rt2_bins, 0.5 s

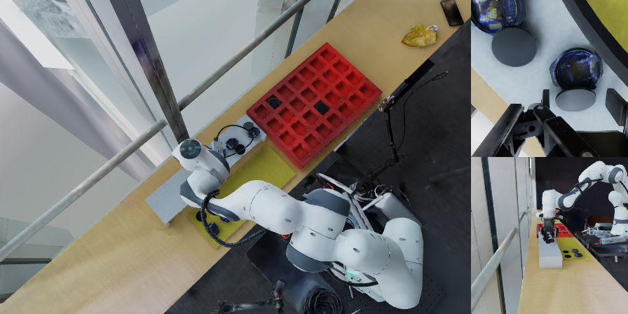R 669 245 88, -1 0 -100, -81 59 1, 63. Camera 341 362 1466, 20 -19 -96, -67 -74 1

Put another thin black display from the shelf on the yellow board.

0 128 128 128 128 128 128 245
